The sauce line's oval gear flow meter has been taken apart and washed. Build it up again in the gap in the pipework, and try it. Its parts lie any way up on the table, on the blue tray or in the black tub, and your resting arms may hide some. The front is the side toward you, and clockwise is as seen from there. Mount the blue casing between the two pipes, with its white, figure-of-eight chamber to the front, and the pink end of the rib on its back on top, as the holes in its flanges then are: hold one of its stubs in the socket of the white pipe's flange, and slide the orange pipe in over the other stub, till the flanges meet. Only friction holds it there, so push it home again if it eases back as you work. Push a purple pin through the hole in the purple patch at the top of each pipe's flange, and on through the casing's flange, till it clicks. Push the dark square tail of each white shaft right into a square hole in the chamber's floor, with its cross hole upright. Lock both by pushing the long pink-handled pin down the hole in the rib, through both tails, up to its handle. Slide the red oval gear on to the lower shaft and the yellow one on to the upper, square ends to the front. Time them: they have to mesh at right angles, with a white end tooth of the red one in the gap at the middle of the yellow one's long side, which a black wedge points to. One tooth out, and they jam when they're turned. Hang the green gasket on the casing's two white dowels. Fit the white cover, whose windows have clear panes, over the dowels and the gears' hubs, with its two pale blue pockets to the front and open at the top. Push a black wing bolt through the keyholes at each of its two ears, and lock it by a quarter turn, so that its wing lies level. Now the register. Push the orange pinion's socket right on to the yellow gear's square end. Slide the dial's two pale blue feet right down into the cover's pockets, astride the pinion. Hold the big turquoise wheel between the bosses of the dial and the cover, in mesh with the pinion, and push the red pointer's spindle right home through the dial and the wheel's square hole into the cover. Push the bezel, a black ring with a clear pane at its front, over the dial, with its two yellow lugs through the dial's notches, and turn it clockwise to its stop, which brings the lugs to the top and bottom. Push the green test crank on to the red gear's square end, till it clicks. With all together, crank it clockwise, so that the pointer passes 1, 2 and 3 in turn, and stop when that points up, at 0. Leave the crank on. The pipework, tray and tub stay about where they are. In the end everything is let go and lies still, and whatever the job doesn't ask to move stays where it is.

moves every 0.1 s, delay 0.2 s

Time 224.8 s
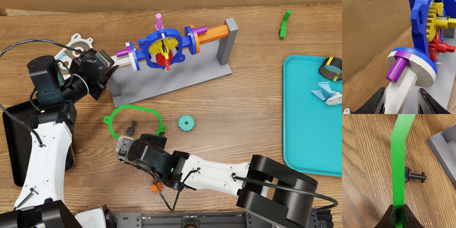C571 R473716301453571553529456585009 L460669343554538575570529434031

R531441539513531540492
R524444548513530539492
R515453566514529536492
R510471576513527532492
R506482579512524526492
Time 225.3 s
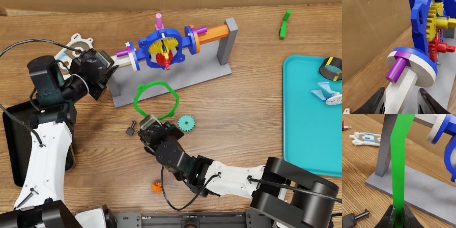C571 R483694316451525583580476555009 L460669343554538575570529434031

R504478575512521524492
R501477555509514518492
R498479538506508512492
R497480520504505508492
R496479512504503507492
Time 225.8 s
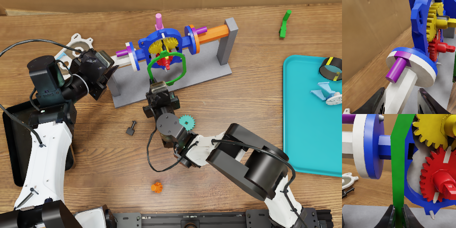C571 R485692343470503595595495530009 L460669343554538575570529434031

R496481508504502506492
R497482508504502506492
R497482508504502506492
R497482508503502506492
R498485506503502504492
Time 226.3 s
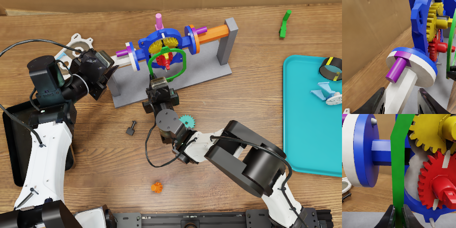C571 R485691345471501596596497529009 L460669343554538575570529434031

R500491504502502503492
R502495502
R502499501
hold
hold
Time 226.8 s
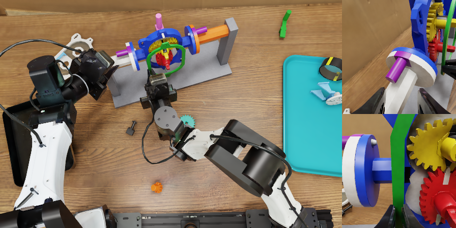C571 R484687347472497596596500528009 L460669343554538575570529434031

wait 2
R499500501
R499500503499500500492
R498500505498500499492
R498501507497499499492
R498501506
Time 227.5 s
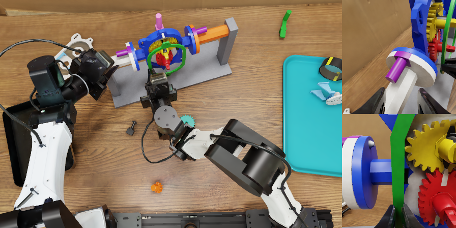C571 R484687348473497596596501527009 L460669343554538575570529434031

R498500505
R496500502
R496502500
R496503499498498499492
R496503499498498499492
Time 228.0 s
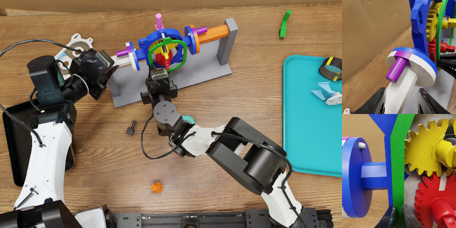C571 R485686350475498597597502525009 L460669343554538575570529434031

R496502499
R496500499
R496500499
R497499499
R497498499
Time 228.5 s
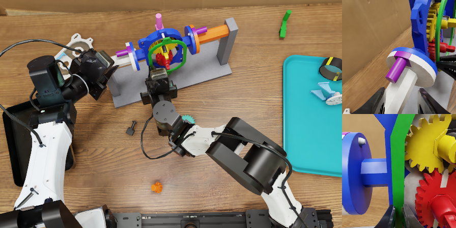C571 R484688350475500597597501525009 L460669343554538575570529434031

R498498499
R499498499
R499498499
R500498499
R500498500
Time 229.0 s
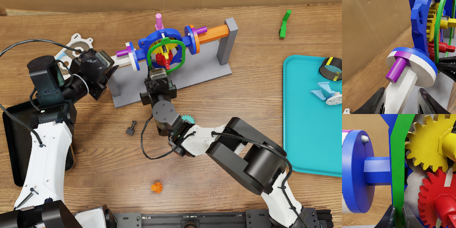C571 R484688350473500596596501527009 L460669343554538575570529434031

R500498500
R500498500
R500498500
hold
R500498500
R498498498501499500492
R497498497
R497498497
R498497498
R498497498
R498497498
R498497498
R498497498
R498497498
R498498498
R498498498
R499498499
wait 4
R502499502
R504498504
R504498504
R503498505501499500492
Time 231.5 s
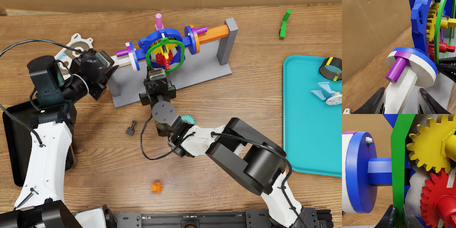C571 R483687350473500596596501527009 L460669343554538575570529434031

R503498505501498500492
R502499506501497499492
R502500506500497499492
R504500507
R504500507
R505500506
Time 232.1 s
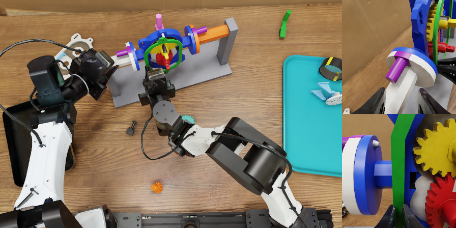C571 R482687350470499595595500530009 L460669343554538575570529434031

R505500506
R505501506
R505500506
R504500506
R504500506
R504500506
R504500505
R504500505
R504500505
R504500505
R504500505
R504500505
R504500505
R504501502500501500492
R504501499499503500492
R504502499499503500492
R504501500499503500492
R504502500499503500492
R504501500499503500492
R504501500499503500492
R503501499499503500492
R503501499
R503500499
R502499499
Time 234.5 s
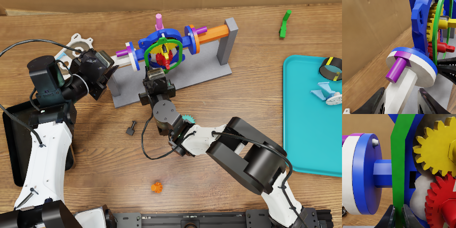C571 R482687350469499595595500531009 L460669343554538575570529434031

hold
hold
hold
hold
hold
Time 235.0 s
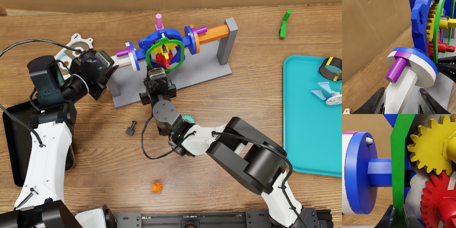C571 R483687350472500596596500528009 L460669343554538575570529434031

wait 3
R500501500
R501502501
R502502502
R502502502
R500502501
R500502502
R500502502
R500502502500498500492
R500502503
R499502503
R498502502500497500492
R498502502500497499492
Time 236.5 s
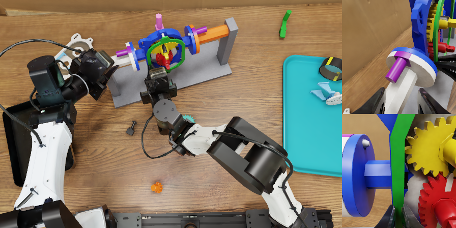C571 R484687351472499596596501528009 L460669343554538575570529434031

R499502502
R499502502
R500502502
R500502501
R500502501
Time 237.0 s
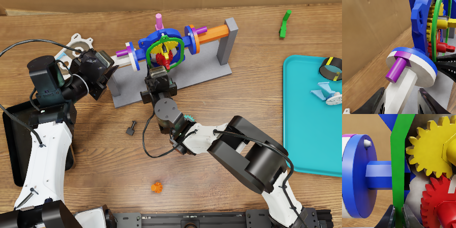C571 R483687351470499595595501530009 L460669343554538575570529434031

R500502501
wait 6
R500501502
R500501503
R498500506
R497500508500501501492
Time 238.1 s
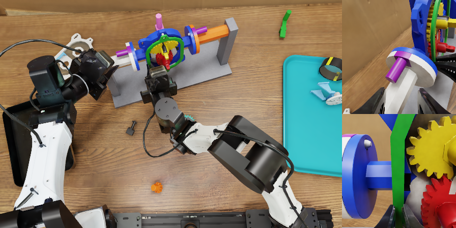C571 R483687351469499595595501531009 L460669343554538575570529434031

R497500508
R498500506
R499500504
R499500503
R499500503
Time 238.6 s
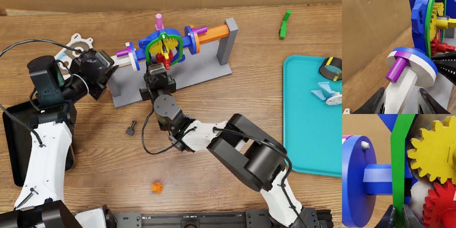C571 R482687353469499595595501531009 L460669343554538575570529434031

R499500503
R499500503
R499500502
R499500502
R499500502
R499500502
R499500502
R499500502
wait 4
R498500500500500500523 L492497505496496499500
R497500497500499500523 L484495509491492497500
R498500498500499499516 L467487520484483494517
R501503498 L451482530479475493517
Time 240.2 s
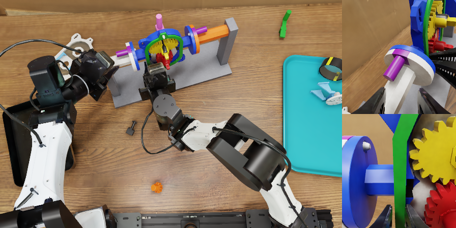C571 R482686354469499595595501531022 L460670343554540573570526434031

R501504494 L442492536475468491508
R501504490 L440502538473465491500
R504505482 L441518538472463489500
R506505475 L441528538472461489500
R512505465 L442536534472459490500
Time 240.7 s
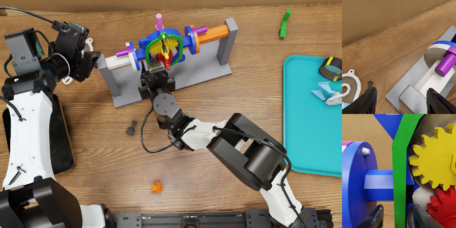C571 R482686354469498595595501531030 L444667352538560571589498454047

R512498455 L442540530473458491500
R519488450500499501500 L441542525474457493500
R528485450499498500500 L439545520475456495500
R543481460499496500500 L439549514476455498500
R551477469500493501500 L440551509476454500500
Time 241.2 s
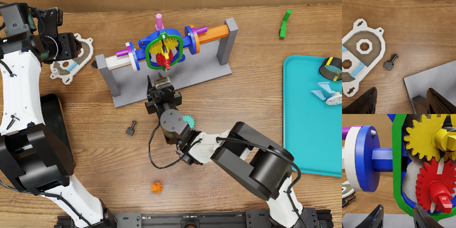C571 R487688342468501595595499532030 L425682364516582555597477505047

R544475485502485502500 L442552502477454502500
R537476500504478502500 L443553498479454505500
R527479501507471501500 L452544494483461506500
R519481495509465498500 L460535493487468507500
R517484482510462495500 L472519496493479506500
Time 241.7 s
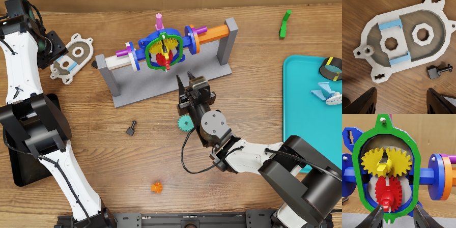C571 R507678339463498593593501537030 L409700366498595530582485555047

R518484472512460493500 L481509498497487505500
R518491466511461491500 L486505499498493504500
R517499465510462489500 L489506498498495503500
R511517482505468490500 L490506499498497503500
R506530500501473492500 L491508498498497502500
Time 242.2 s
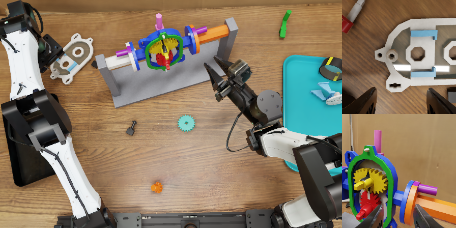C571 R526668344433486573574490566030 L401707364488597519567494574047

R502547519496480494500 L492508498498498502500
R505554527494486496500 L494506498
R504545521495490497500 L497503500
R503535513495492498500
R498519501498494498500
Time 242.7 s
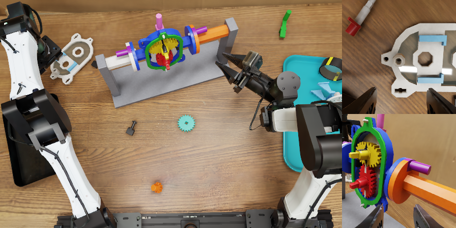C571 R533681353418491556557485581030 L399709364485598517565497576047

R495510495499495499500
R495507492499496499500
R495507493498497500500
R496508494498498500500
R496508494
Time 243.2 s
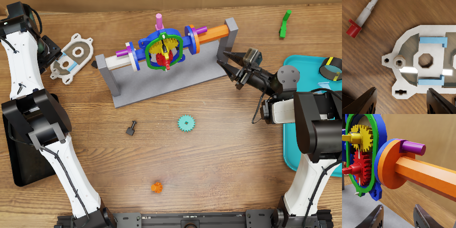C571 R534686356415493552553485584030 L398709364485597517565497576047

R496507495
R497505495
R498505496
R499505496
R499504497
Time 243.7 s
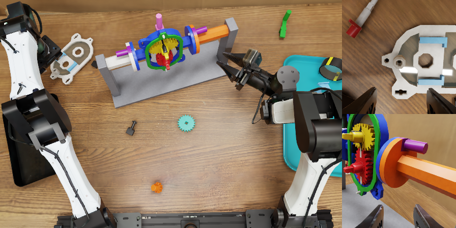C571 R534686356415493552552485584030 L398709364485597517565497576047

R499502498
hold
hold
hold
hold
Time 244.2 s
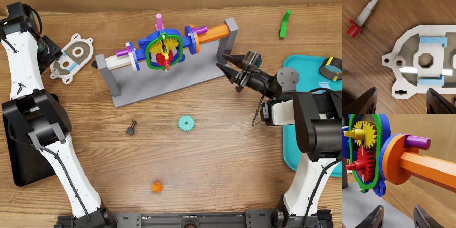C571 R534688355415494552552486584030 L398709364485597517565497576047

L500505501
L499511501
L497522502
L497532500
L498536497496501499500
L498534495496501499500
L498529495497501499500
L498524495497501499500
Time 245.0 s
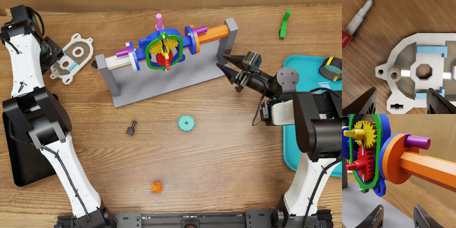C571 R534688355415494552552486584030 L397714367484597520565495576047

L497522495497501499500
L497522494497501499500
L497519494497501499500
L498519493497501499500
L498519494497501499500
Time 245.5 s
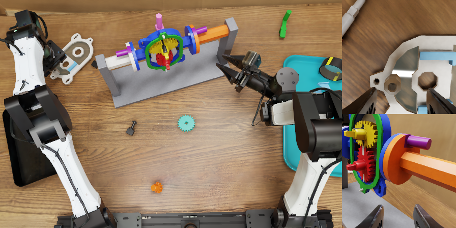C571 R534688355415494551552486584030 L397720368484597520565495576047

L498519494497501499500
L498517493497501499500
L498514493497501499500
L498512493497501499500
L498512493497501499500
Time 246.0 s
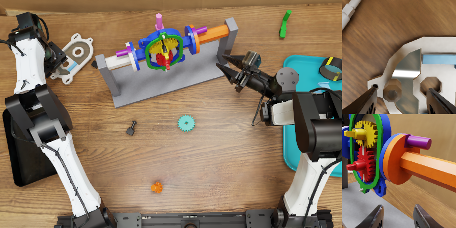C571 R534688355415494551552486584030 L397722368484597519564495576047

L499511494497501499500
L499510494
L499508494
L500506495
L500504498
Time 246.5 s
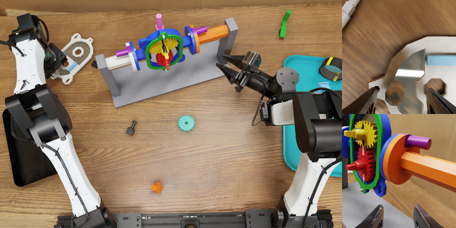C571 R534688355415494551552486584030 L396724368485597518565496576047

hold
hold
hold
hold
hold
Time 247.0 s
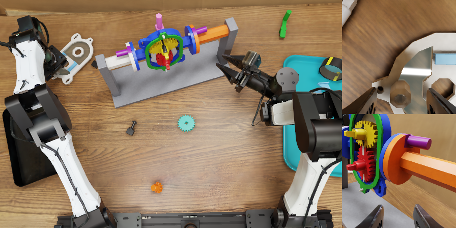C571 R534688355415494551552486584030 L396725366485597517565497576047

L501499500501500500460
L501499500501500500460
L501498500500500500483
L501498500500500500491
L501497500500500500491
L501497500500500500491
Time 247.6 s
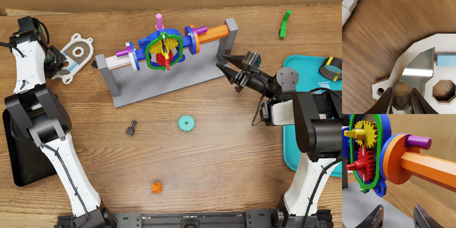C571 R534688355415494551552486584030 L396726366485597517565497576018

L501498500
L501498500
L501494500
L501491500
L503478501
L504465501501501501490
L505445504506504504490
L504426508511505508490
L508404507516509512490
L513390504519511515490
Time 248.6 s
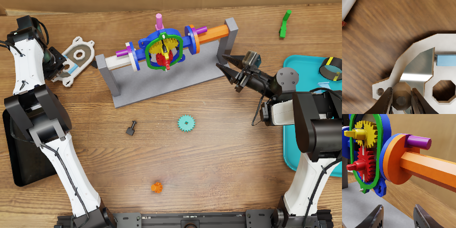C571 R534688355415494551552486584030 L398723363487598512565499576018

L518388498520513517490
L520395491519513518490
L521405481517513518490
L521410476517513518490
L522414468517512519490
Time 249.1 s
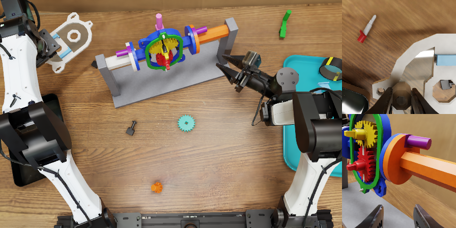C571 R534688355415494551552486584030 L404688361476591533575496565018

L523416463518512520490
L525421455519511520490
L525426451519511521490
L525435447518511522490
L525443446517511523490
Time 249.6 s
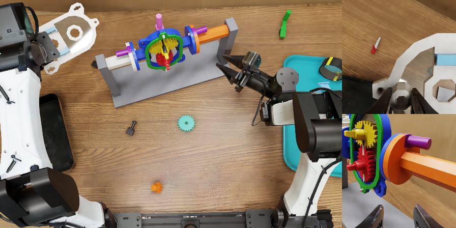C571 R534688355415494551552486584030 L412663348467577554585499553018

L530456457511515527490
L535466469506518531490
L539476482501522536490
L539482487497522539490
L538482486497522542490
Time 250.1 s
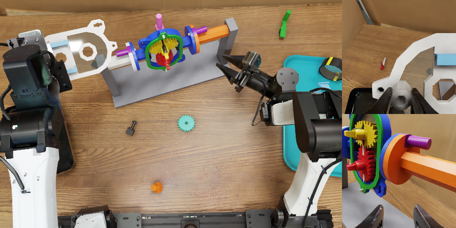C571 R534688355415494551552486584030 L428644328462553576592520533018

L537480484498522544490
L535480479499520545490
L533480477500519545490
L530482474501518546490
L527483472503517546490
